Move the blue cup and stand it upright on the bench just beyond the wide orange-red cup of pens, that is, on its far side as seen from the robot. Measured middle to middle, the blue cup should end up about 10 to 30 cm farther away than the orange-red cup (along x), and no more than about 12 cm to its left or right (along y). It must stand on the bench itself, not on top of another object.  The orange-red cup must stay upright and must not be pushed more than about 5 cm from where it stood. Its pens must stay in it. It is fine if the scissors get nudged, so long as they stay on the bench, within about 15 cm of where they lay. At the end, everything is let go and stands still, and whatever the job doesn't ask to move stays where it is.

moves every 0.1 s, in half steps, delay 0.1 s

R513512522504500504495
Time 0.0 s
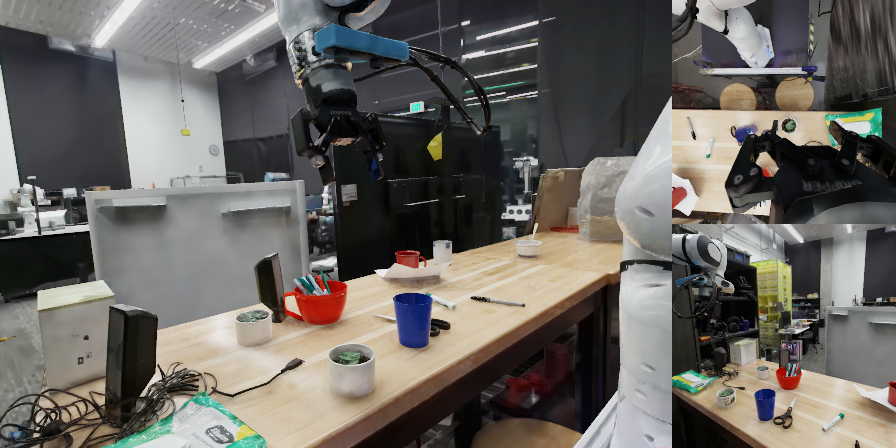C505 R509499372522595479421505439088e599427331

R527524545507500510495
R540536567512500514491
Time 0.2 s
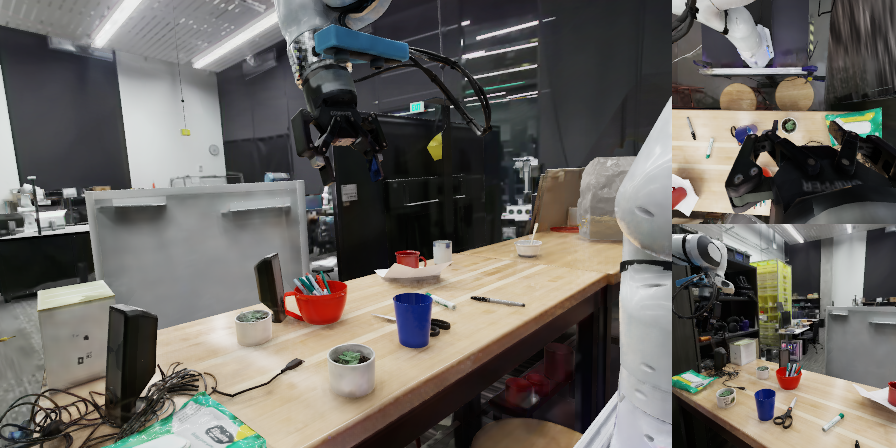C505 R509500373522595479421505439085e599427330

R553542581515498517495
R559542584516498519500
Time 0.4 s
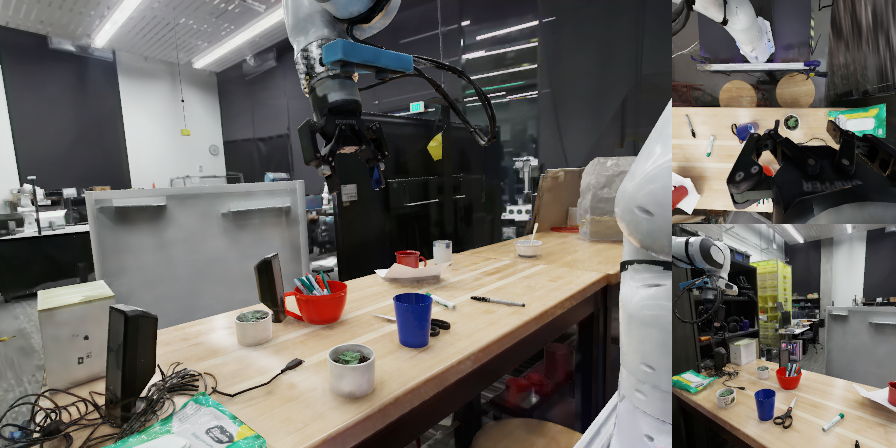C505 R510503378519596481421504439080e600427330

R551530562514498515500
R550530560514498515495
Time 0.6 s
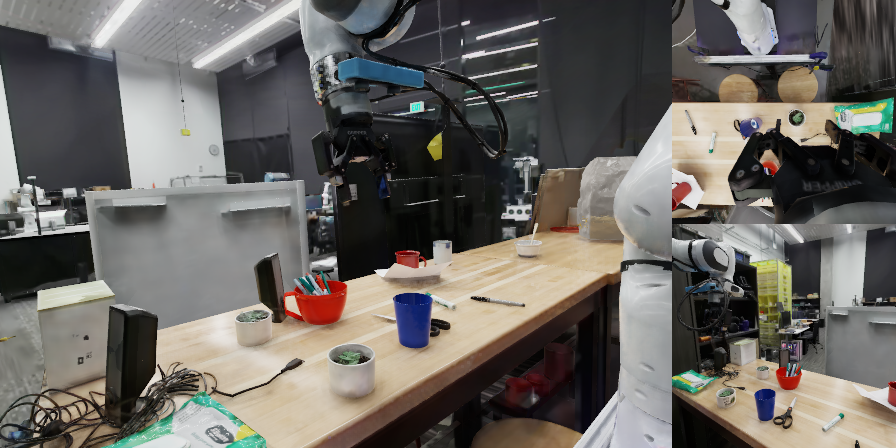C505 R514506384516597483420502440078e602428328

R550532565517496516495
R554536574518496518500
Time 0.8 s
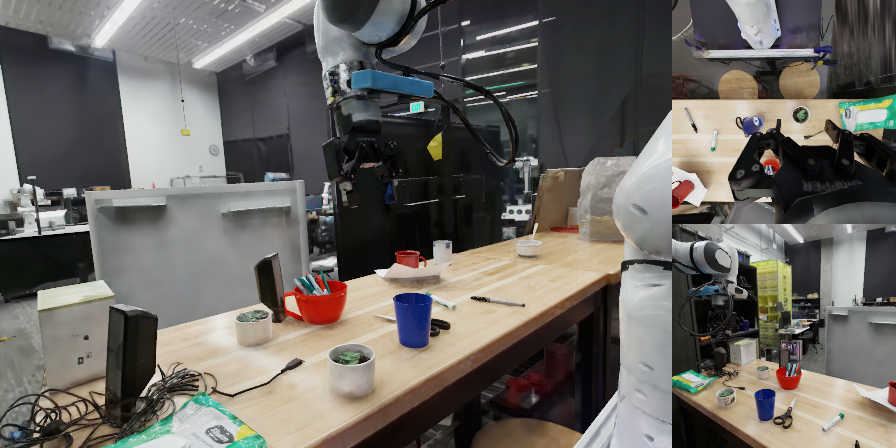C505 R517509388513598486420501440075e604428327

R547530559514498515500
R548530561514498515500
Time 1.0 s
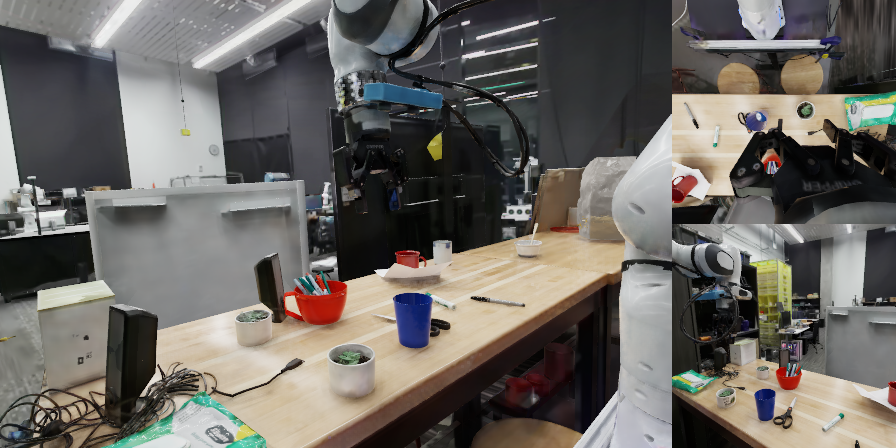C505 R519511393509599489420500440073e606429325

R548532566517498516500
R552538575518496518500
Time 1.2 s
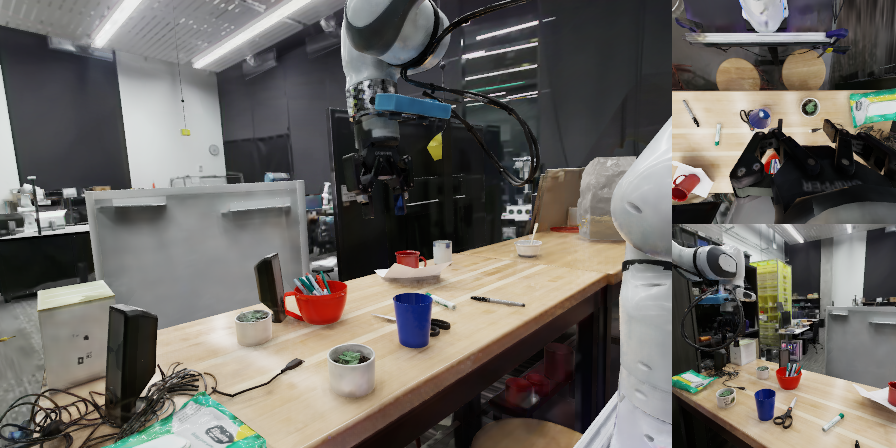C505 R522514397505599491420499440073e608429324

R547530559514496515500
R547534559514496515491
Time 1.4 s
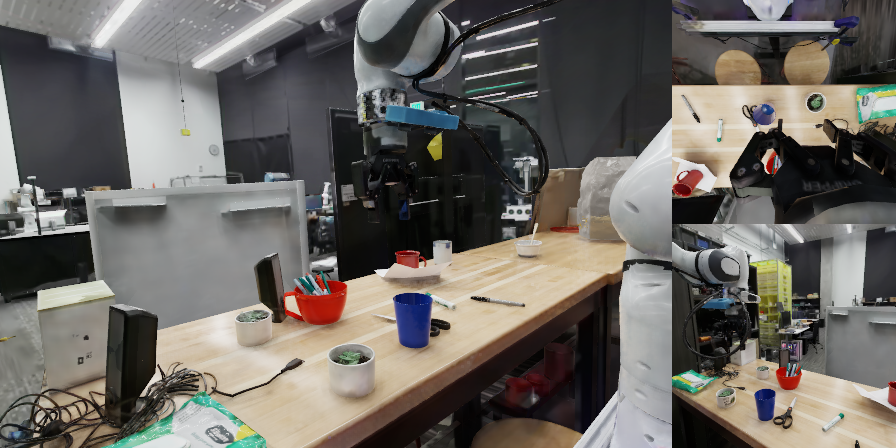C505 R525517402502600494420498440073e609430323

R547536564516496514491
R551542571519498515493
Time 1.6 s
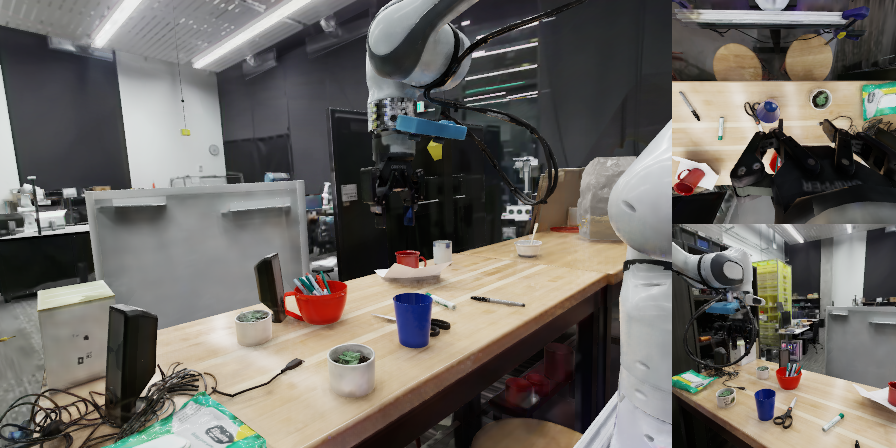C505 R528519406498600497420496440067e610430322

R545534556515498513500
R545538556515498513495
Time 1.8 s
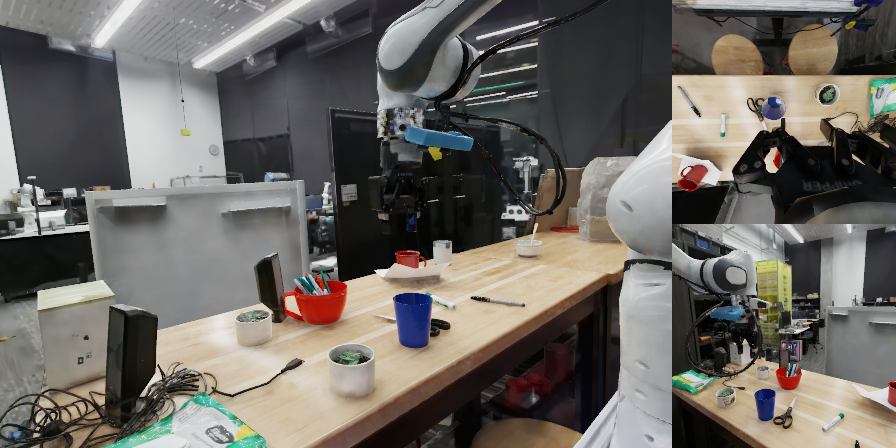C505 R530523411495600500420496440063e610430322

R544542558516496514495
R548548566517496516495
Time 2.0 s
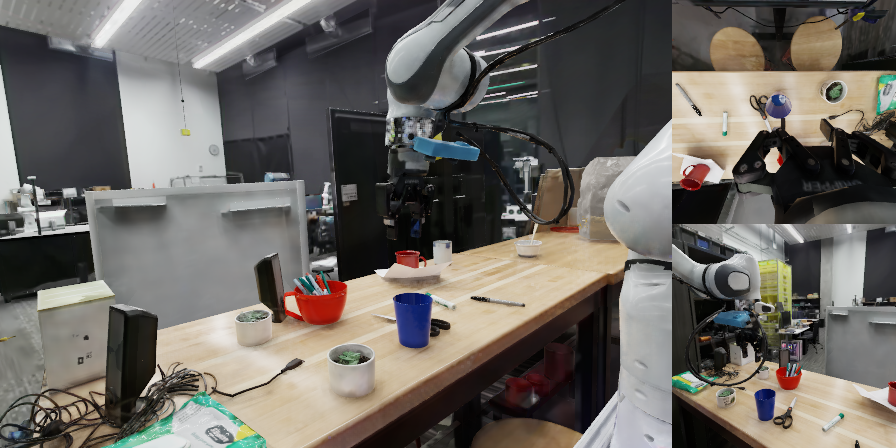C505 R533526415491600502420495440061e611430322

R541540551515496513500
R540548549515496513495
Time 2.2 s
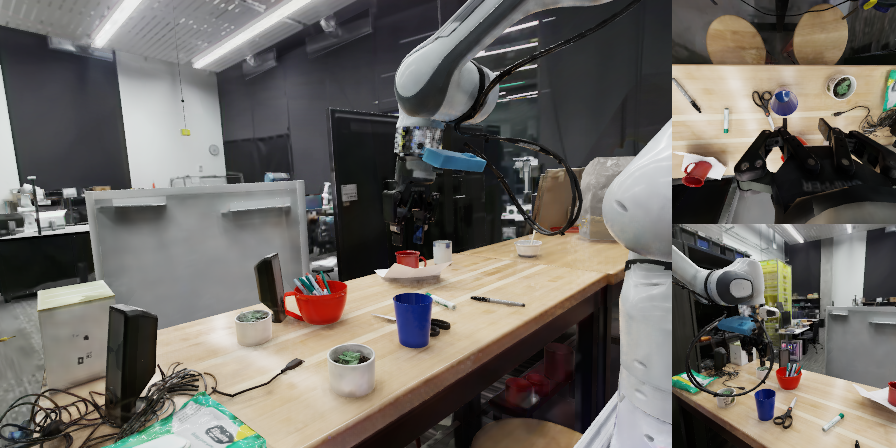C505 R536529420487599506421493439058e611430323

R535554549515496513495
R534558550515498513495
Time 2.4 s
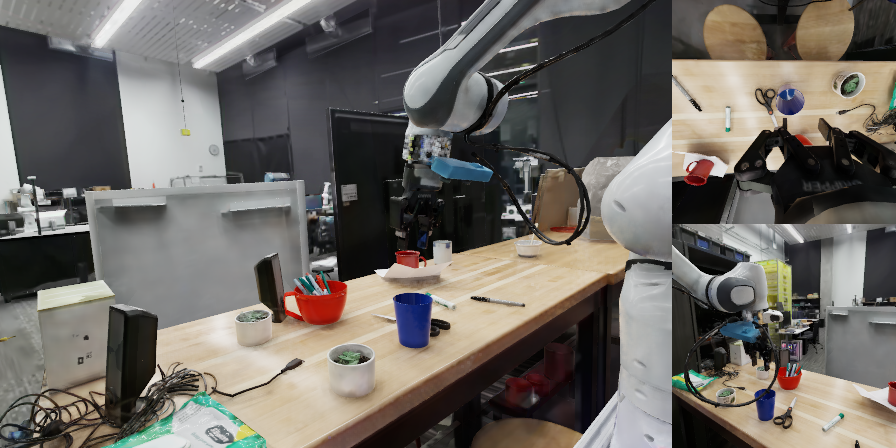C505 R538533423484598509421493439056e611430323

R532558547512498510500
R523540533508498507500
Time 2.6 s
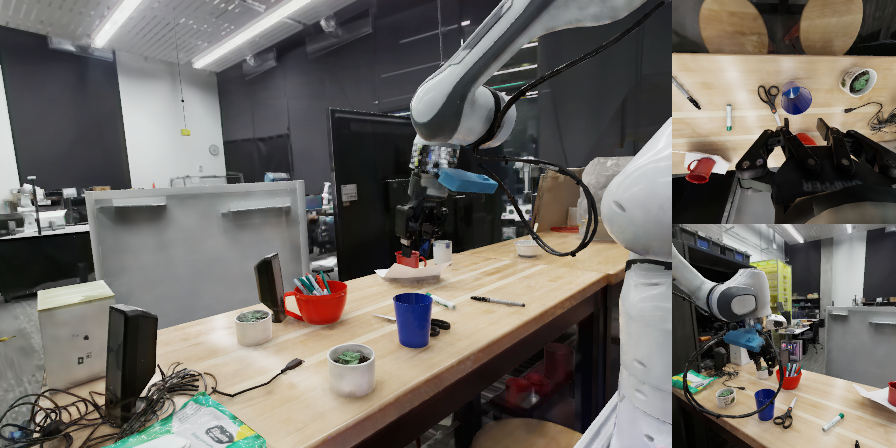C505 R540537426481597512421492439053e611430325

R514534524508498507495
R507530519508498507495
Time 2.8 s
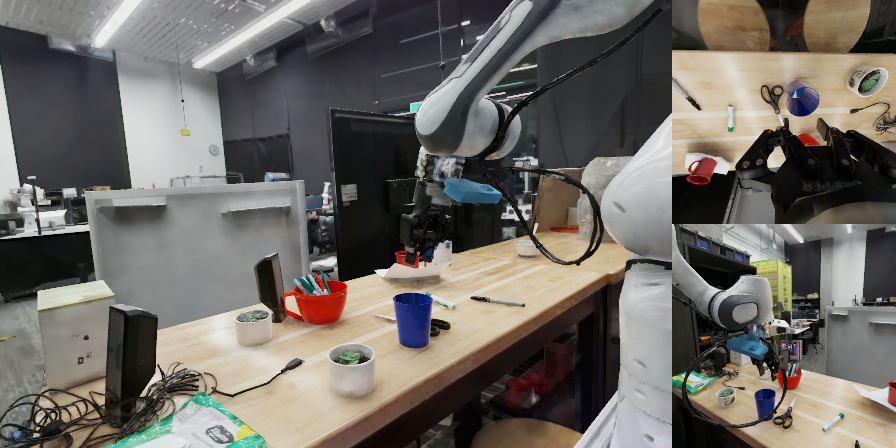C505 R542540428480597514422492439053e610429327

R505530515506498508500
R505528511504498509500
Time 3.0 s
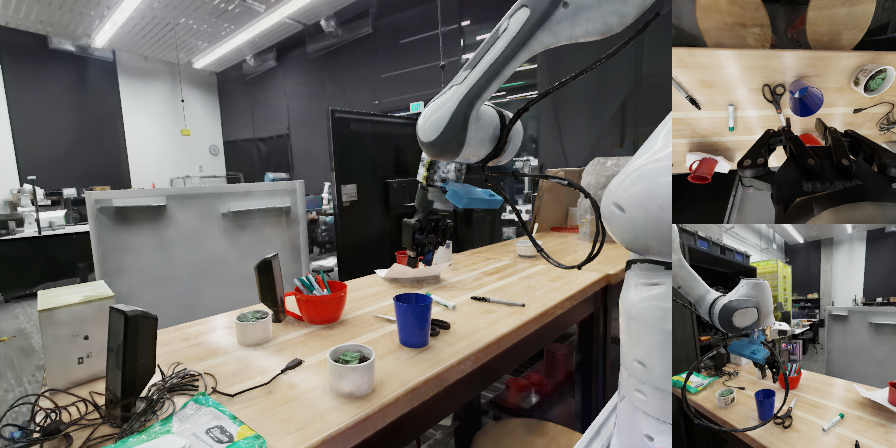C505 R543542429479597515422493438048e610429328

R503524510504498509500
R500522509504498507500
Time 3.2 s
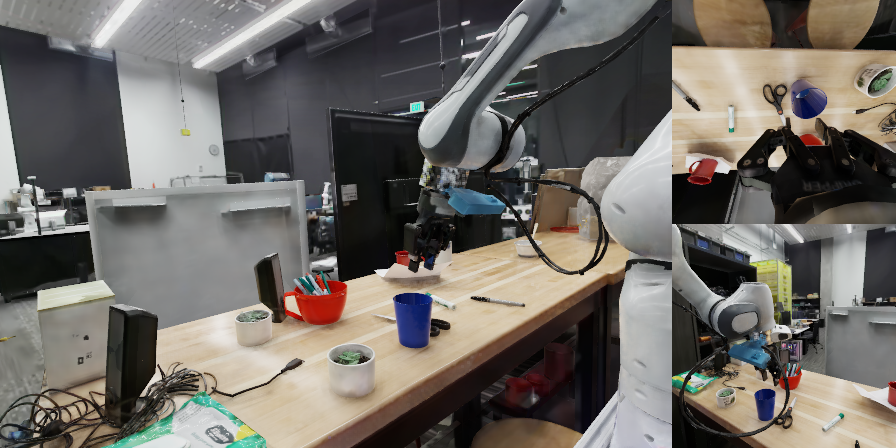C505 R543545430478596516422492438048e609429329

R497520508504498507500
R497520508505498506500
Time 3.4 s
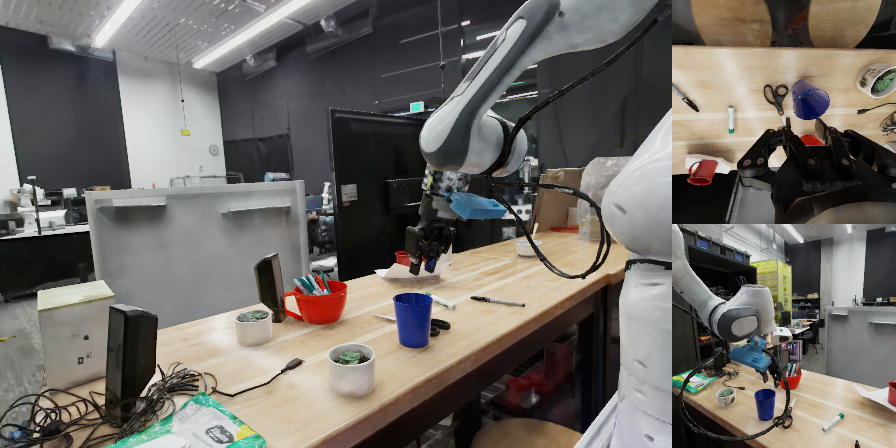C505 R544546430477596517422492438048e609428330

R497516508505498506500
R496512506503498505500
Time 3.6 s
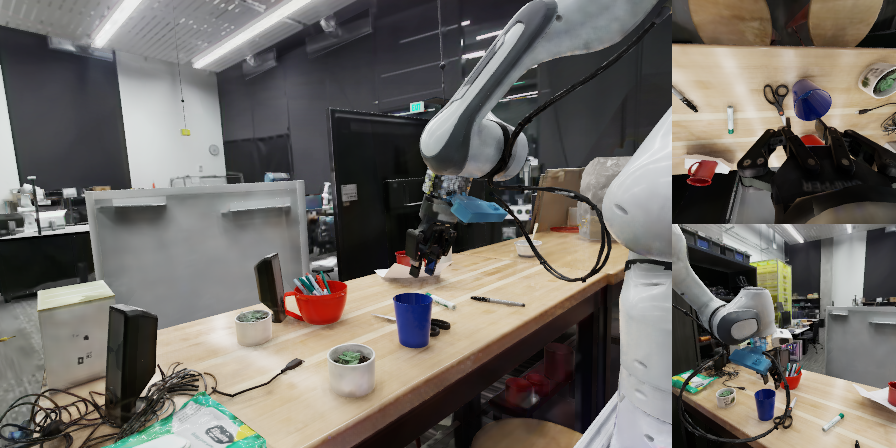C505 R544548431476596517422492438048e609428331

R496506504503498505500
R496502504503498505500
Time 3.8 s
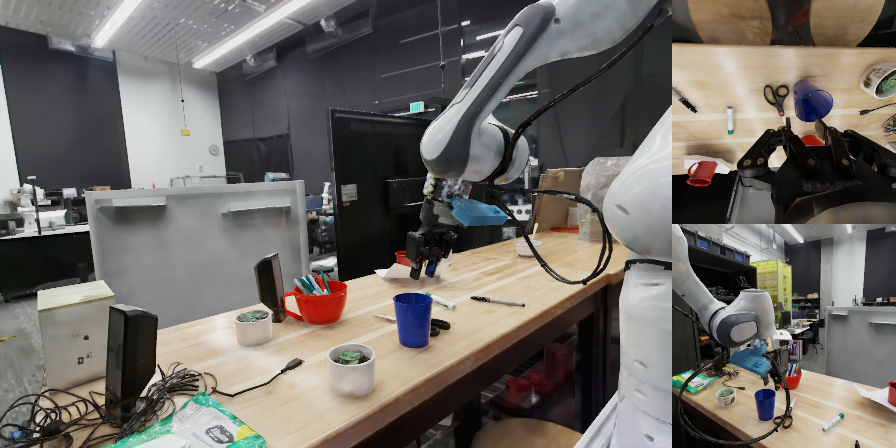C505 R544549431476595518422492438048e608428332

R496500504
R497500504
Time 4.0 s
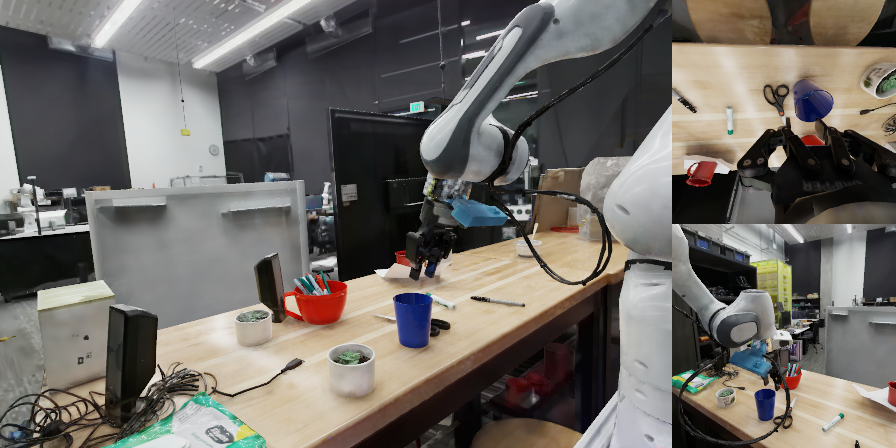C505 R544549431475595518422491438048e608428332

hold
hold
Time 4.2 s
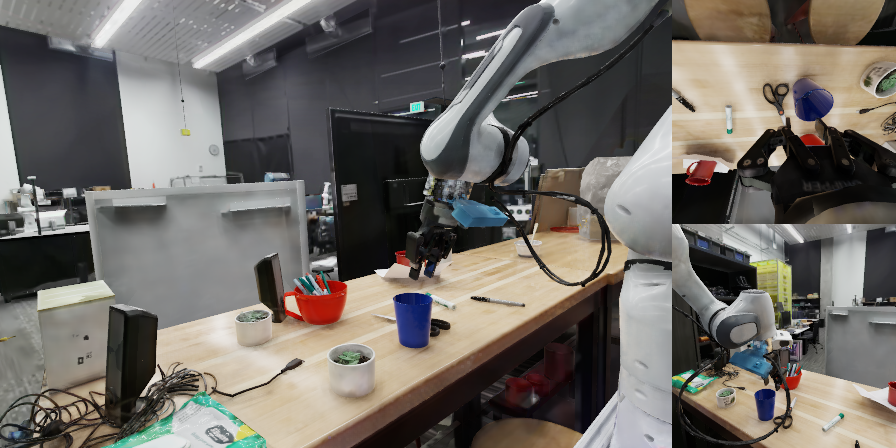C505 R543549431474595518422491438048e609428333

hold
hold
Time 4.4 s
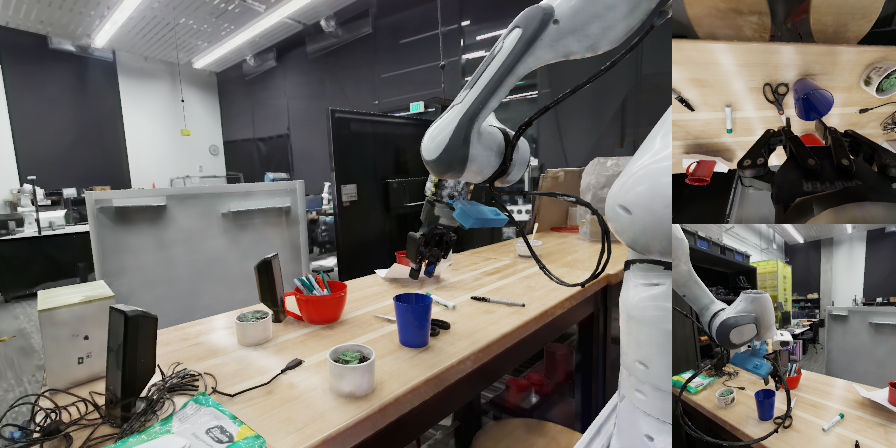C505 R544549431474595518422491438048e609428333

hold
hold
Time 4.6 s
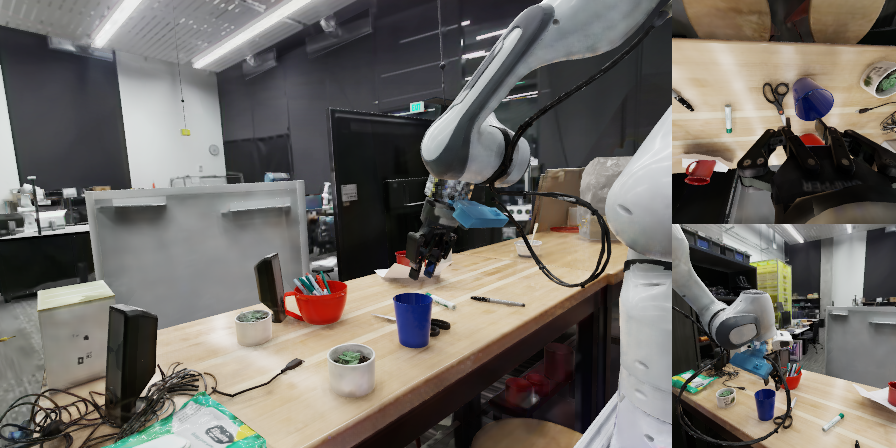C505 R543549431474595518423491437048e609428333

R501530502
R501560502
R503558501
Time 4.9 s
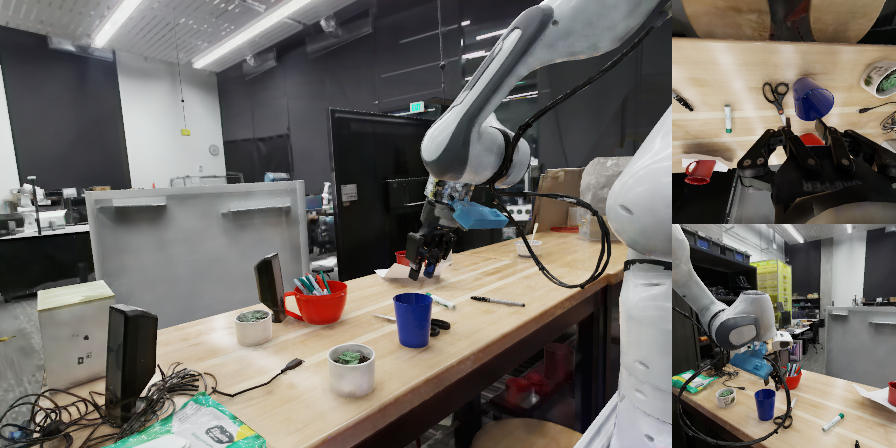C505 R543550431473594519423490437048e609428334

R503568501499498498500
R500568504
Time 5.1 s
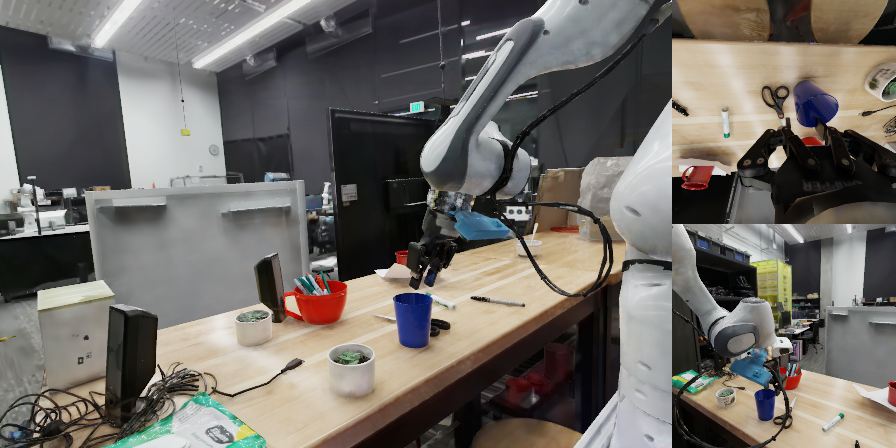C505 R544555431473594519423490437048e607427338

R498560505
R500552504
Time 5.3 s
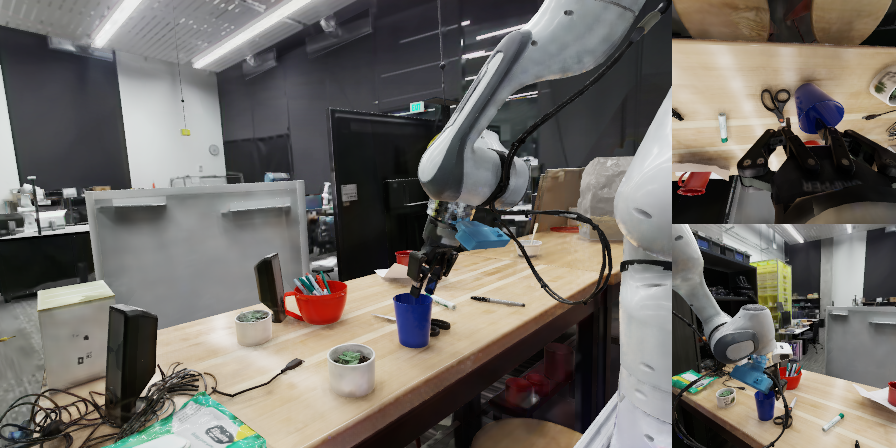C505 R544559431472594519423490437048e605427343

R498532505499498498460
R498516505499498498460
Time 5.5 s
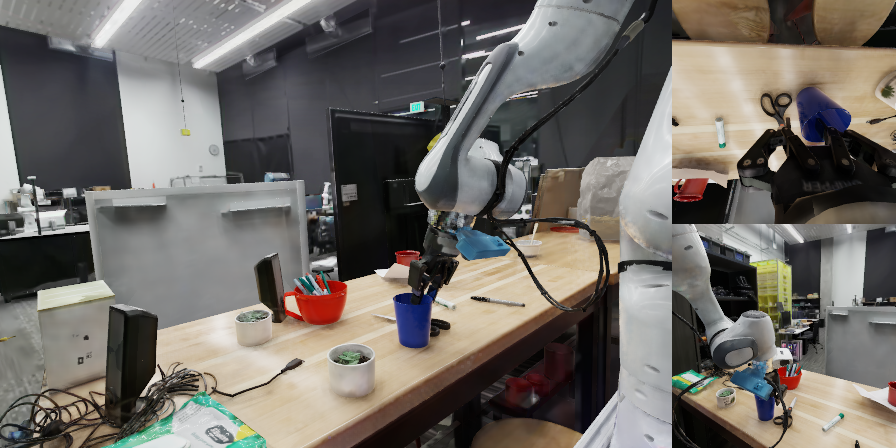C505 R544563431473594518423490437047e603427347

R496502506500498500460
R495496509500500500466
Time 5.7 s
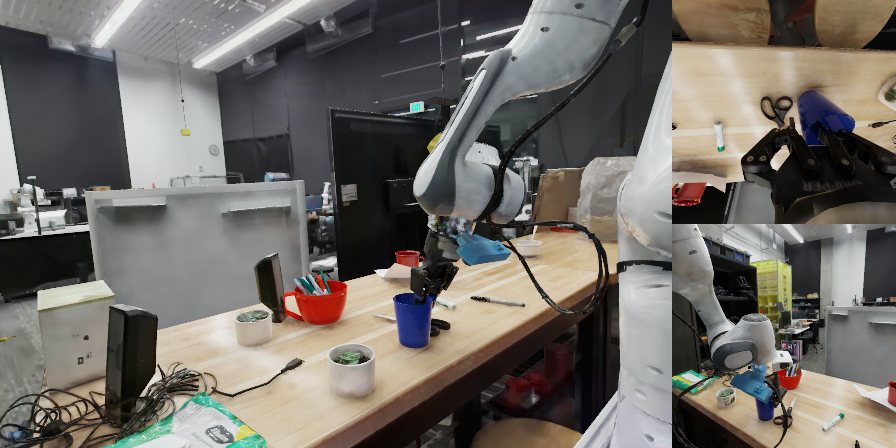C505 R544565430473595518423490437030e601427349

R494494510501500502476
R493494508500500500486
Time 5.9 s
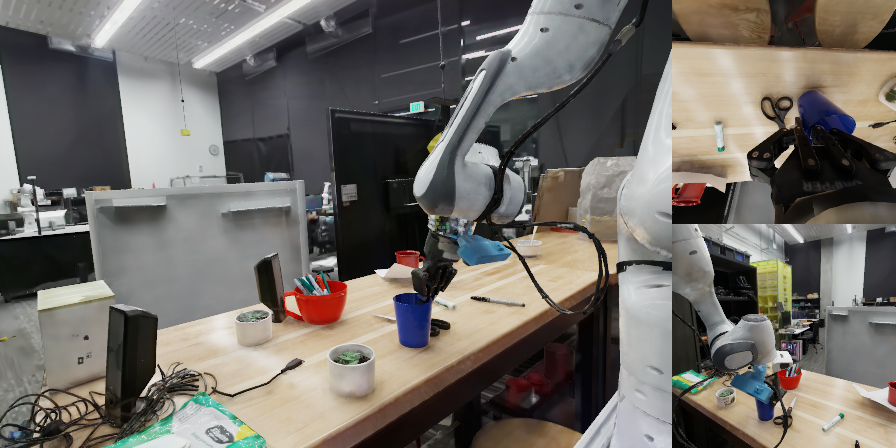C505 R544565431473595518423490437010e601427349

R495494507500500500495
R496496504500500500495
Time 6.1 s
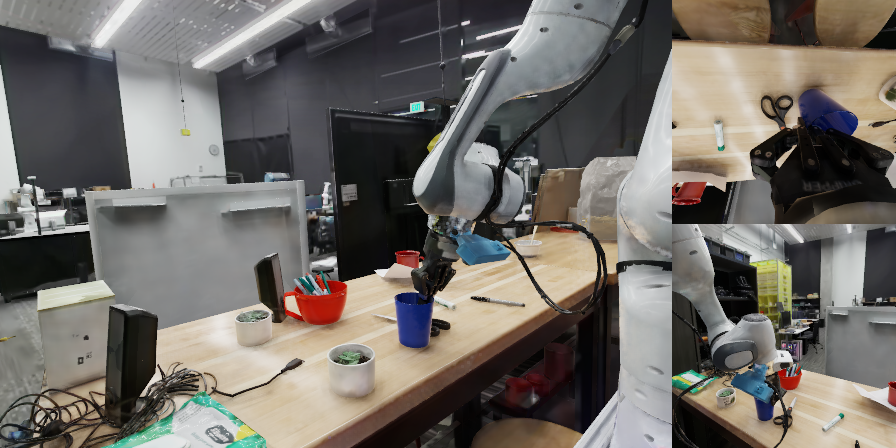C505 R544565431473594518423490437005e601427349

R496498502500500500495
hold
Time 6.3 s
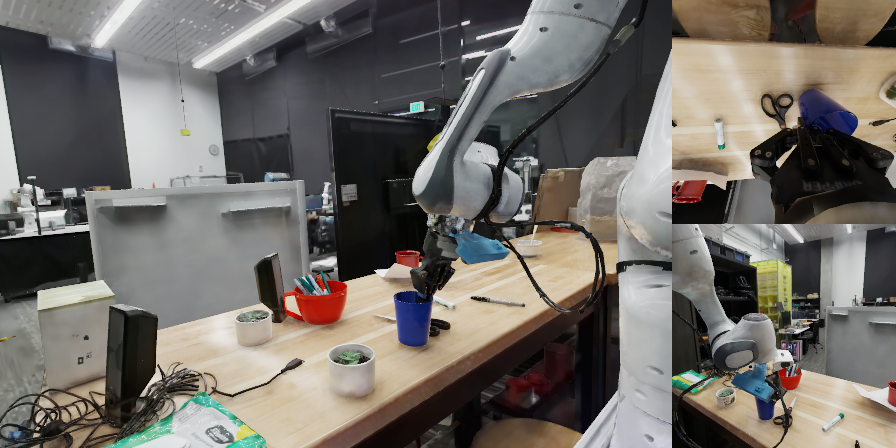C505 R544564432473594519423490437005e601427349

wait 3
R499482498
R499464498
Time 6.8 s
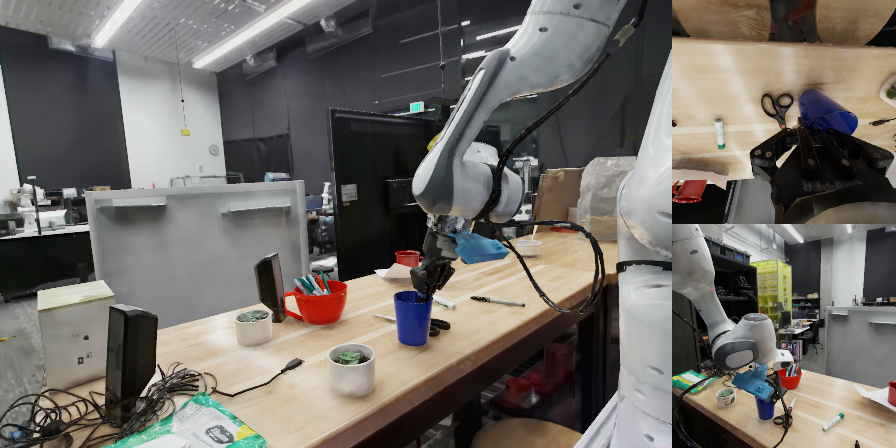C505 R544564432473594519423490437005e601427349

R502432499
R505404497
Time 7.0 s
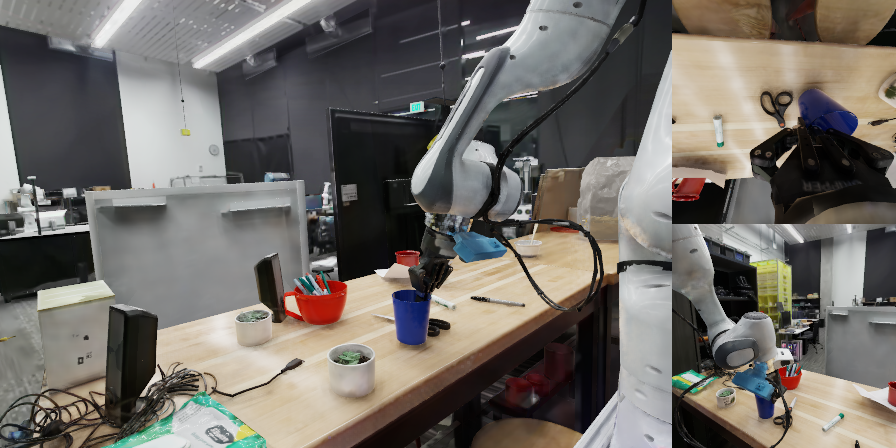C505 R543563432473595519424491436005e601427347

R509386496
R512380492
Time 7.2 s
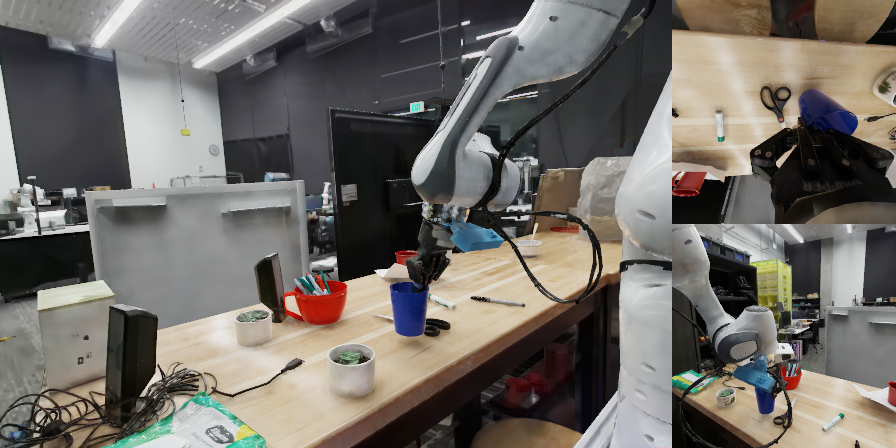C505 R542558433473595518424491435005e603427343

R515412490
R516446488
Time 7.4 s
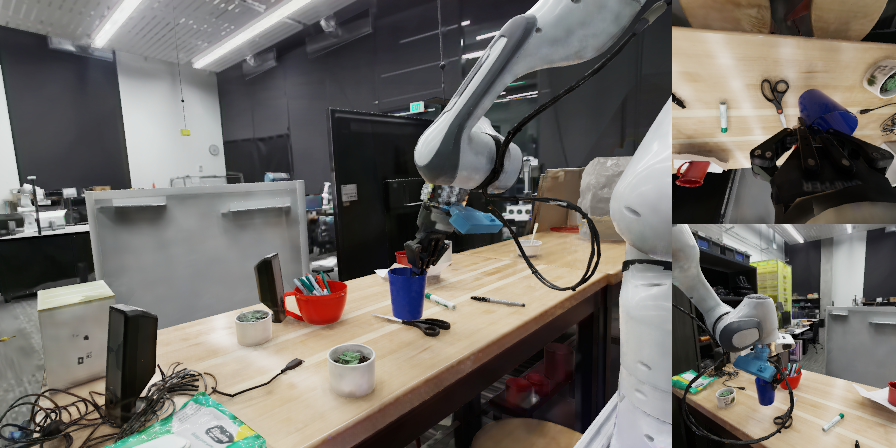C505 R541549433472594518424490435005e607427336

R518478487
R517494489498504496495
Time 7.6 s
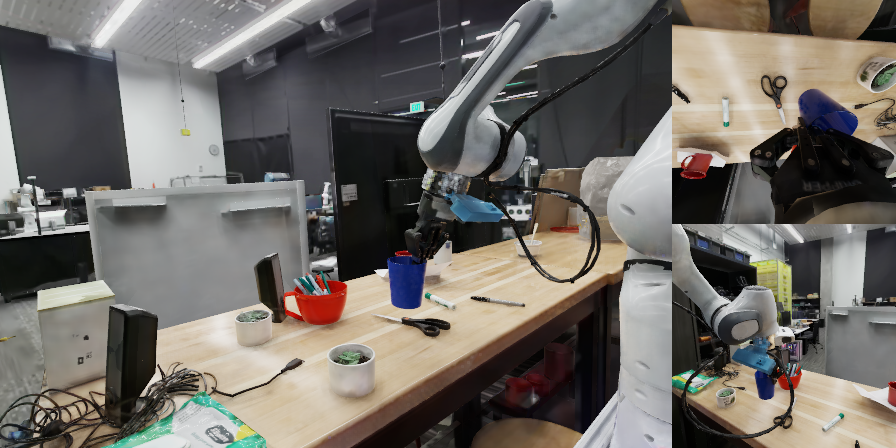C505 R541545433471594519425489435005e610428333

R517500489497504495495
R517500489497504495495
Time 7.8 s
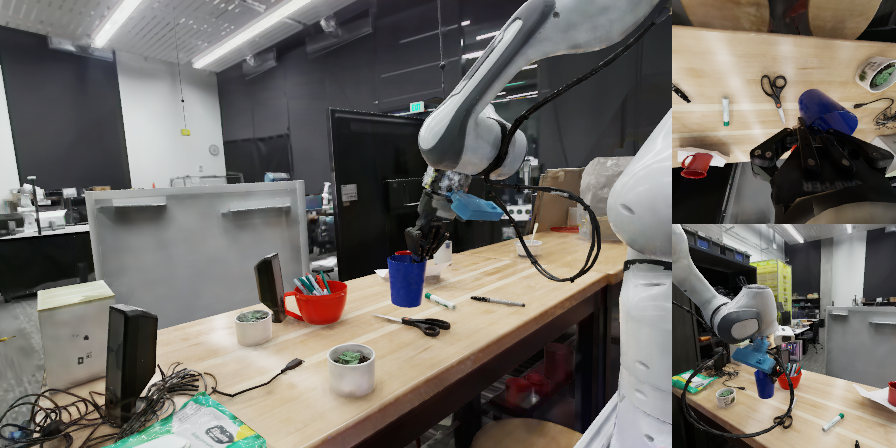C505 R542545433471594518425489435005e610428332

R514498493
R510496493
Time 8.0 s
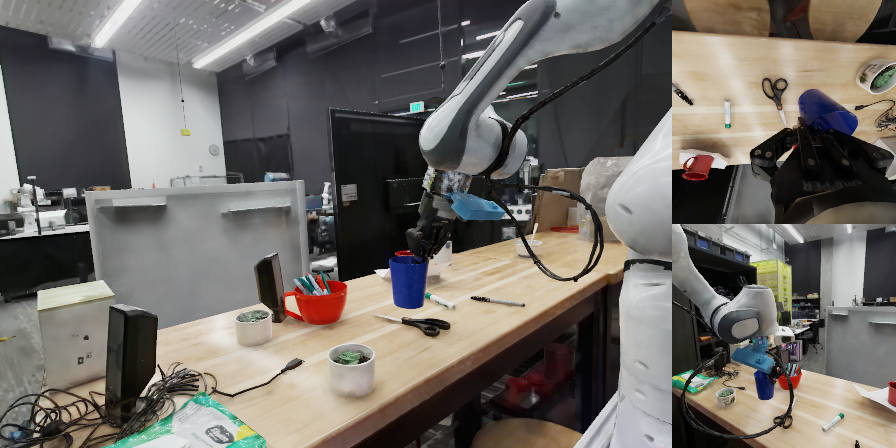C505 R543545432473595518424490436005e610428331

R506496495
R502498495
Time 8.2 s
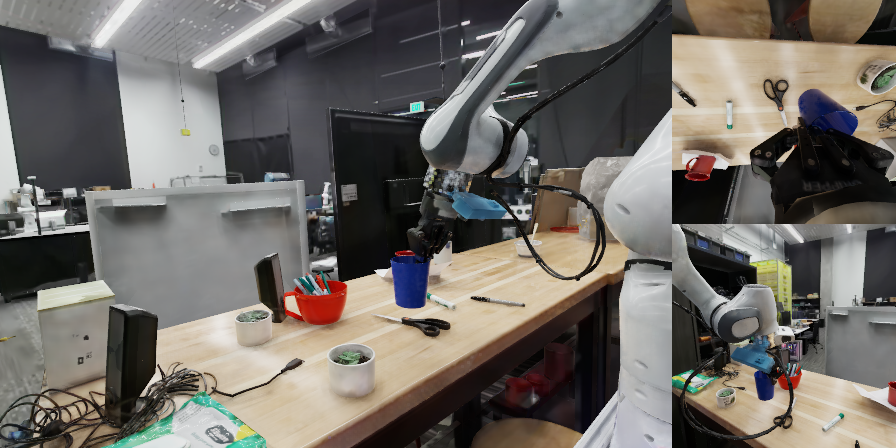C505 R543545432473595518423490437005e610428331

R500500496
hold
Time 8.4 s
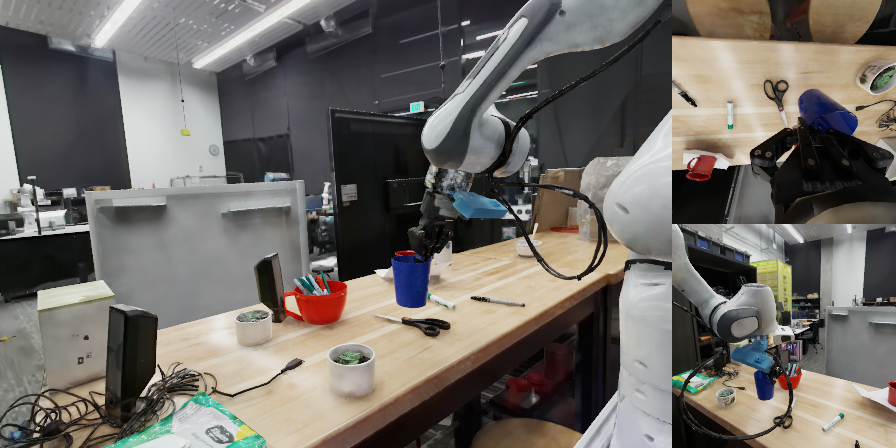C505 R544544432473595518423490437005e611429330

hold
hold
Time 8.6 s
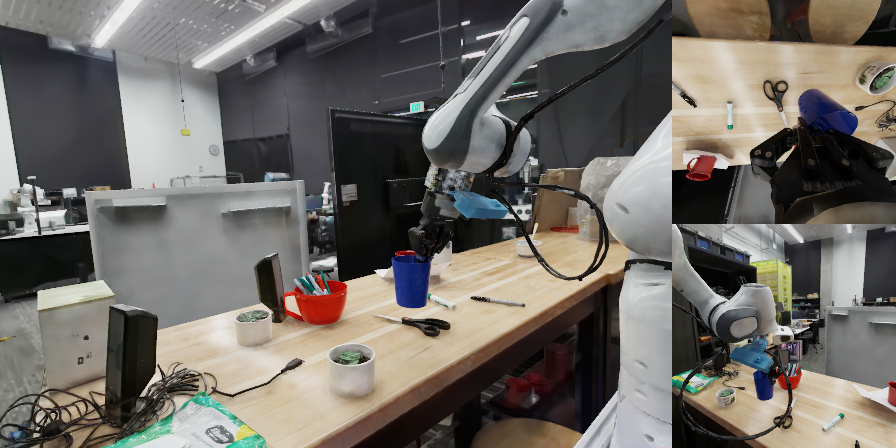C505 R544544431473595518423490437005e611429330

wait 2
R493476508
R487450515
R468418538
